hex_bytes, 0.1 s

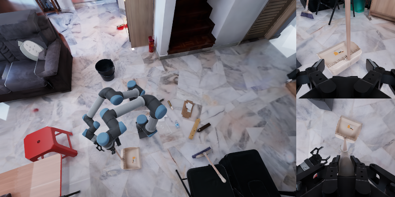R -278 1138 216, 1 100 0, 44 0 -90, 22. L -451 1570 304, 73 54 -42, -49 0 -87, 85. Camera 1918, 0 86 51, 100 0 0

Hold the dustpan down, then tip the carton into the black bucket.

800800800800800800FFC8648228CC8178007DF000
